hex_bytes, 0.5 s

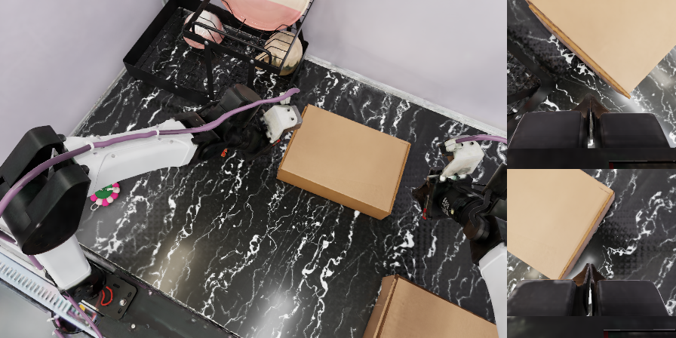R 344 662 198, -16 70 70, 98 6 16, 0. L 31 692 309, 68 70 23, 33 -2 -94, 0. Camera 750, -1 94 35, 100 1 0

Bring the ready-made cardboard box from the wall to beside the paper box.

6EE80B99E86E7B2749FFF7DF8028CE82880D7E8FFF
